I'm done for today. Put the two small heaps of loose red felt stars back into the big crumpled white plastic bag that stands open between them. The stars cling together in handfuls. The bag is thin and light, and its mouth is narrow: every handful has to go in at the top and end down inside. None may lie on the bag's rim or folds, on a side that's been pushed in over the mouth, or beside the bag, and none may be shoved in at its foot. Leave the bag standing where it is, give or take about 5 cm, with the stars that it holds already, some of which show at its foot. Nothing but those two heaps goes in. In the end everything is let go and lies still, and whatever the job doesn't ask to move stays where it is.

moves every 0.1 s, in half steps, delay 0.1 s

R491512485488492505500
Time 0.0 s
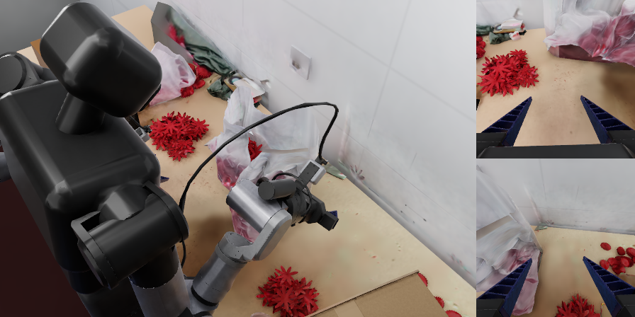C549 R550729413555559559573501432104e474725341 L444764468570561536547499411104e343696411

R479522470475484512500
R481522464471482513500e577476459
R481522466471482513500e580470452
R480528462469480513500
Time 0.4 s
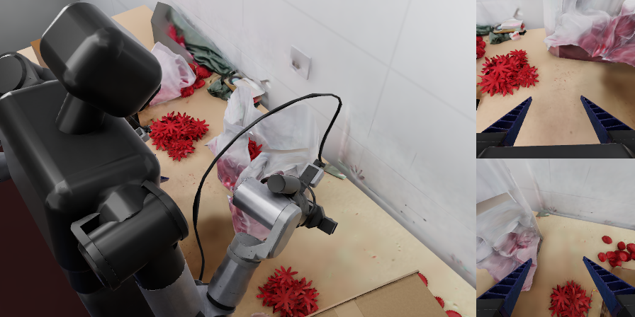C549 R546734407543572554580497440104e483722337 L444764468570561536547499411104e343696411

R479524466471480513500
R481524464471482513500e565462468
R479524466471482513500e579442445
R480528462467480513500
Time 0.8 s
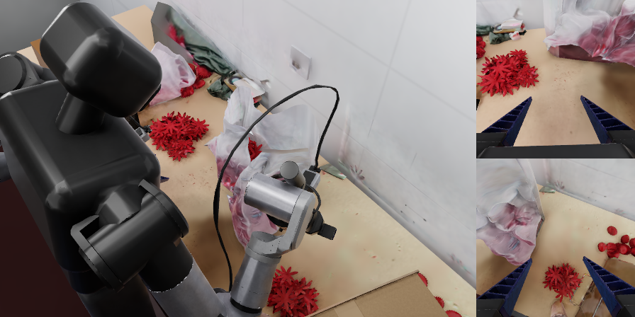C549 R540739400528586542588495453104e496715330 L444764468570561536547499411104e343696411

R478526462469480513500
R478524462469480513500e560436474
R478526462469480513500e554438481
R483524465473482511500
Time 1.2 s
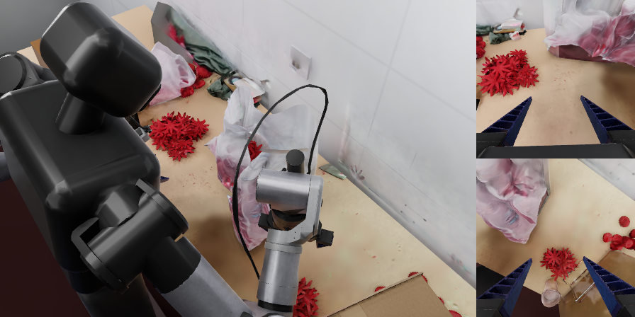C549 R535745392514596525595495468104e509703324 L444764468570561536547499411104e343696411

R483520471477486510500
R486516477481488510500e528464501
R495508486488494505500
R497508488492496503500
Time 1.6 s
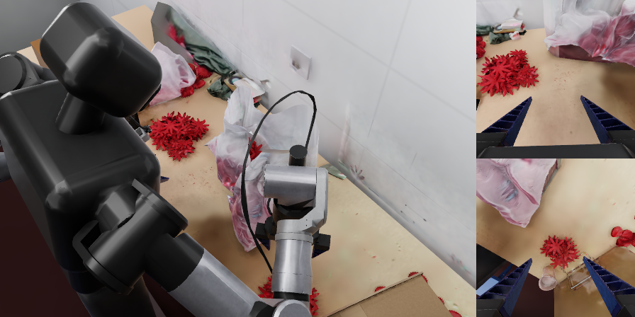C549 R532748387505599511597498478104e516695323 L444764468570561536547499411104e343696411

R493508489490494503500e518470498
R493508489490494505500e524462496
R497506488492494503500
R495506488492494503500
